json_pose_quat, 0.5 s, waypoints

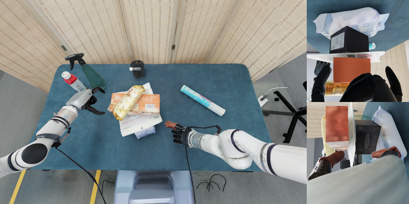R 387 -87 169, 54 83 -15, -4 -15 -99, 51, tips 18 80 131, 16 128 147, 1 78 88, -14 83 75, -29 89 63. L 494 216 211, 10 -81 -58, 99 12 1, 94, tips 35 71 136, 45 152 142, 46 79 85, 56 80 67, 67 77 50. Camera 257 -28 761, 39 1 -92, -2 -100 -2
{"right": {"position": [0.387, -0.087, 0.169], "rotation": [0.622, -0.732, 0.195, -0.200], "gripper": 0.051, "thumb": [0.018, 0.080, 0.131], "index": [0.016, 0.128, 0.147], "middle": [0.001, 0.078, 0.088], "ring": [-0.014, 0.083, 0.075], "little": [-0.029, 0.089, 0.063]}, "left": {"position": [0.494, 0.216, 0.211], "rotation": [0.346, 0.592, 0.663, -0.302], "gripper": 0.094, "thumb": [0.035, 0.071, 0.136], "index": [0.045, 0.152, 0.142], "middle": [0.046, 0.079, 0.085], "ring": [0.056, 0.080, 0.067], "little": [0.067, 0.077, 0.050]}}

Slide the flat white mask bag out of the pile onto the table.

{"right": {"position": [0.389, -0.083, 0.169], "rotation": [0.627, -0.721, 0.224, -0.192], "gripper": 0.048, "thumb": [0.018, 0.080, 0.132], "index": [0.016, 0.129, 0.147]}, "left": {"position": [0.495, 0.211, 0.211], "rotation": [0.343, 0.588, 0.664, -0.310]}}
